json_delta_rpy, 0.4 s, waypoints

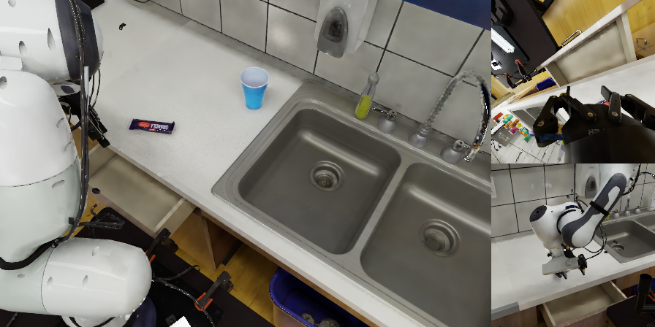R 314 374 276, 4 -41 -91, 49 80 -34, 75. Camera 14 -319 1098, 46 32 -83, 58 -82 0

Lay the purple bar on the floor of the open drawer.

{"arm": {"position": {"x": 103.4, "y": 8.7, "z": 18.7}, "rotation": {"roll": 20.0, "pitch": 0.9, "yaw": -25.3}}}
